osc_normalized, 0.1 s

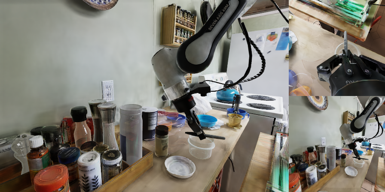R 291 225 76, -45 -22 -86, -44 90 0, 13. Camera 106 730 330, 68 -71 -21, -72 -69 0

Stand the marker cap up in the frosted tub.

[0.007, -0.017, 0.070, -0.005, -0.066, -0.059, 1.00]
